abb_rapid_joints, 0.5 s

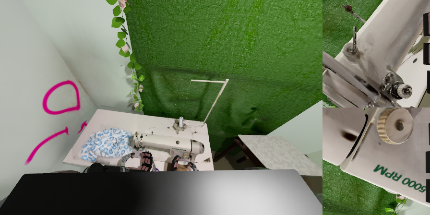R joints 96 -64 -144 -90 -87 -22 -5, 324 -178 121, 59 10 -80, 42 81 41, 61, tips -27 91 162, -19 155 181, -25 178 157, -26 194 127. L joints 95 97 84 81 -36 -77 32, 378 167 129, 63 19 -76, -18 98 9, 58, tips -24 -97 159, -19 -160 172, -27 -181 147, -30 -196 117. Torso joints 73. Base. Camera 109 1 972, 65 -1 -76, -1 -100 0
T_ROB_R: MoveAbsJ [95.5,-63.8,-143.9,-90.5,-86.8,-21.7,-4.6], vmax, fine, tool0;
T_ROB_R: g_MoveTo 60.7;
T_ROB_R: Set_thumb [-26.6,90.8,162.1];
T_ROB_R: Set_index [-19.3,154.9,180.6];
T_ROB_R: Set_middle [-25.4,177.9,156.9];
T_ROB_R: Set_ring [-25.6,194.2,127.1];
T_ROB_L: MoveAbsJ [95.4,96.7,83.5,80.8,-36.4,-77.0,31.5], vmax, fine, tool0;
T_ROB_L: g_MoveTo 58.4;
T_ROB_L: Set_thumb [-23.9,-97.4,158.7];
T_ROB_L: Set_index [-19.3,-160.0,171.7];
T_ROB_L: Set_middle [-27.3,-181.3,147.1];
T_ROB_L: Set_ring [-29.5,-196.2,116.9];
Set_torso [72.5];
Set_base [0.0,0.0,0.0];

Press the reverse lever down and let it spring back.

T_ROB_R: MoveAbsJ [91.0,-61.8,-142.5,-93.3,-86.1,-18.7,-3.6], vmax, fine, tool0;
T_ROB_R: g_MoveTo 87.2;
T_ROB_R: Set_thumb [-28.8,89.6,163.2];
T_ROB_R: Set_index [-0.2,176.5,199.5];
T_ROB_R: Set_middle [-4.2,202.4,176.5];
T_ROB_R: Set_ring [-4.0,220.3,146.4];
T_ROB_L: MoveAbsJ [97.3,98.2,81.7,81.9,-37.0,-83.0,25.2], vmax, fine, tool0;
T_ROB_L: g_MoveTo 62.5;
T_ROB_L: Set_thumb [-24.6,-97.2,158.9];
T_ROB_L: Set_index [-17.9,-162.6,173.8];
T_ROB_L: Set_middle [-25.3,-185.5,150.2];
T_ROB_L: Set_ring [-26.5,-201.3,120.2];
